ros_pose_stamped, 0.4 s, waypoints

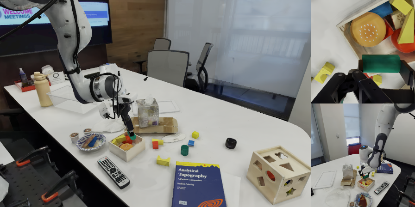R 566 8 111, 11 -20 -97, 48 87 -12, 59. Camera 35 -599 642, 69 58 -43, 64 -77 -1
pose: {position: {x: 0.5665, y: 0.0077, z: 0.1111}, orientation: {x: 0.243, y: 0.963, z: -0.084, w: 0.078}}
gripper: {position: 0.0593}

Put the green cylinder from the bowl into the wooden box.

pose: {position: {x: 0.5802, y: 0.0034, z: 0.0953}, orientation: {x: 0.233, y: 0.964, z: -0.091, w: 0.090}}
gripper: {position: 0.0194}
